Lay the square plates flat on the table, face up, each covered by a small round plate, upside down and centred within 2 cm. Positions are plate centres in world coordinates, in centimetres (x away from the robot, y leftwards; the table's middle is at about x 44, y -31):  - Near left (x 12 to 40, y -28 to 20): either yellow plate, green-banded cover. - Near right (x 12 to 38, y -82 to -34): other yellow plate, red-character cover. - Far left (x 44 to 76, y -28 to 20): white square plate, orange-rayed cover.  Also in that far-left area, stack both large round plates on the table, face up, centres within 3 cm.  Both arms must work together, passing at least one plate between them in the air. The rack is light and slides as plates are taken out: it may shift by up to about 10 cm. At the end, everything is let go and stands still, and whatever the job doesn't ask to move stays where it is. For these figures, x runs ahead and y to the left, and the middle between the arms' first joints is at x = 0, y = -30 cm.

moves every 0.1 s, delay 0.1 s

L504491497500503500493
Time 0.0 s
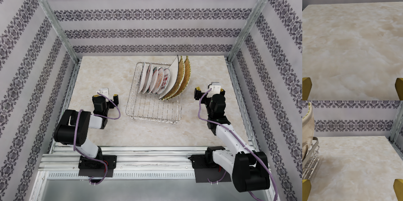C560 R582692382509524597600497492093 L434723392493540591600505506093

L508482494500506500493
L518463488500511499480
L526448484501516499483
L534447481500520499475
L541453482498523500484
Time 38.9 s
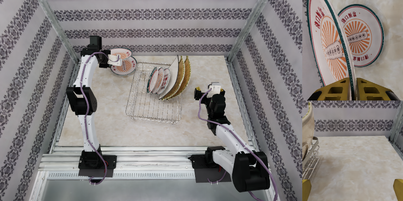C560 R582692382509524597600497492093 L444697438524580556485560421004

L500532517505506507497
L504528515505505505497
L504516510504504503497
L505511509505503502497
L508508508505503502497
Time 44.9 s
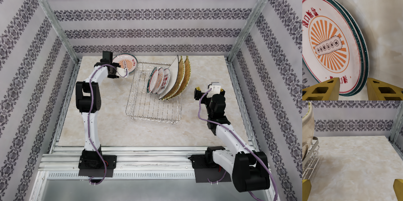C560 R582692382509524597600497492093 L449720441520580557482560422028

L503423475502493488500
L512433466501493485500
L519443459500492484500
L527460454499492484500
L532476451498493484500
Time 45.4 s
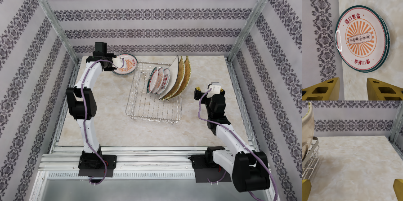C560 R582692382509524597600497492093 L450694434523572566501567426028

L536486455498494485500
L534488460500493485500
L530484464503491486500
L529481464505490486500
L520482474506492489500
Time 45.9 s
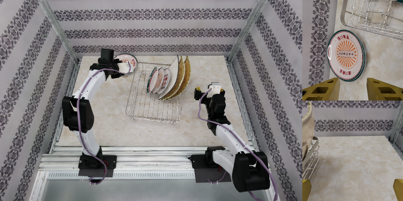C560 R582692382509524597600497492093 L465692417530570565517563424028

L520482475506491489500
L520484474506490489500
L524486468505489488500
L519486474505492490500
L519484476506491490500
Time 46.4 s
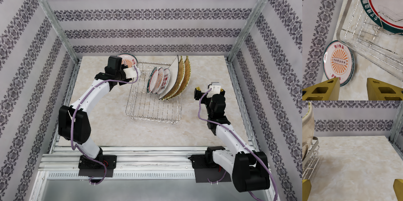C560 R582692382509524597600497492093 L476688406533564569530562427028

L519486475506490489500
L522489469505488488500
L518489475505491490500
L517488478506490489500
L517490478506488488500
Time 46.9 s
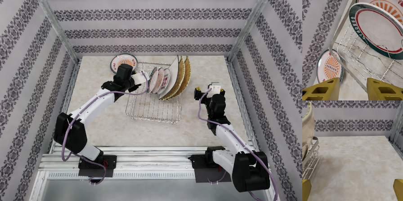C560 R582692382509524597600497492093 L487685397535559573542560432028

L521493473506487487500
L516491478506490489500
L514490480507488488500
L515490480507487487500
L520492476507486486500
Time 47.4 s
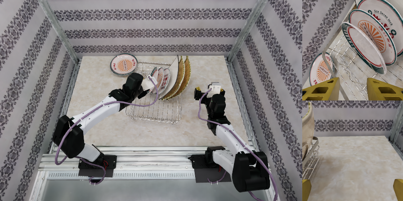C560 R582692382509524597600497492093 L497686388533553578556556439028

L516492480506489488500
L513493483506487487500
L515497483506486486500
L520502480506485486500
L516506484504489490500
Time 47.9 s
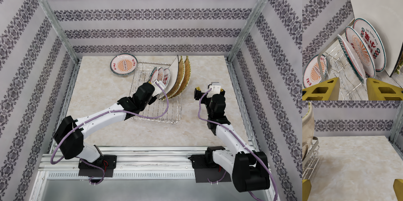C560 R582692382509524597600497492093 L510682378533543584569550447028

L516513489503487490500
L518514491504486489500
L519513493504486489500
L522512496505488488500
L518505504505488487500
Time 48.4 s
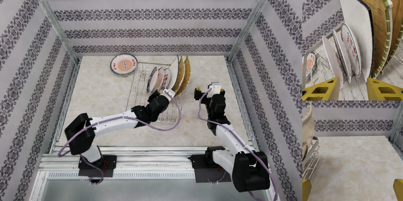C560 R582692382509524597600497492093 L521690372529539587578544454028

L516501508506489487500
L511501510505491490500
L508501509505493492500
L505501510504494494500
L503500509504495495500
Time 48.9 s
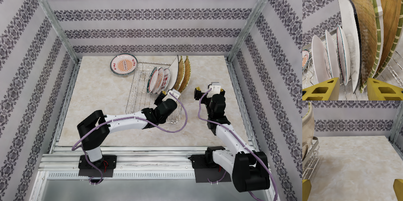C560 R582692382509524597600497492093 L527693375525534591585536462028

L502501508503495496500
L500500506503496497500
L499501507503496498500
L498502508502497498500
L499503508502497499500
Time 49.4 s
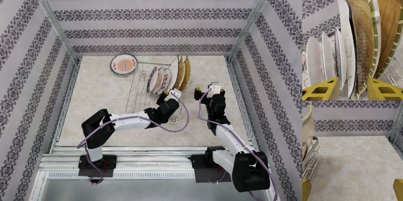C560 R582692382509524597600497492093 L529694377525532591587534464028

L498502506502497499500
L497501506502497499500
L495500505502497499500
L495500505502497499500
L494500505502497500500
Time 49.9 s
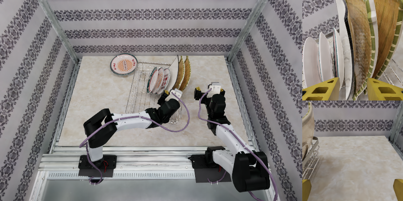C560 R582692382509524597600497492093 L530695377526531591587533464028

L494501504502497500500
L494501504501497501500
L494503503
L495504502
L497503500
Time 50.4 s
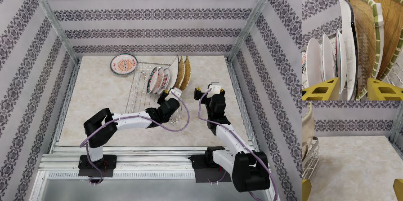C560 R582692382509524597600497492093 L529694378523530593588533467028

L498503499
L499503499
L499503499
L499503499
L499503499
L499503499
L499503499
L500503499
L500502499
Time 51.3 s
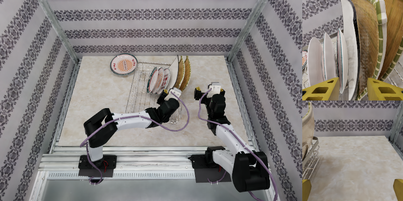C560 R582692382509524597600497492093 L529694378523530593588533467028

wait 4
L502503503
L503506506
L505508510
L506507513
L507500511501501497500
L509492507502502495500
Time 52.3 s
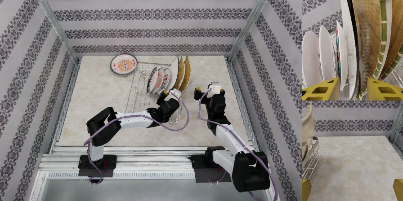C560 R582692382509524597600497492093 L527701381520533592587538468028

L510486504502502494500
L510486503502502494500
L510487503502502495500
L510486503502502495500
L510490510502502495500
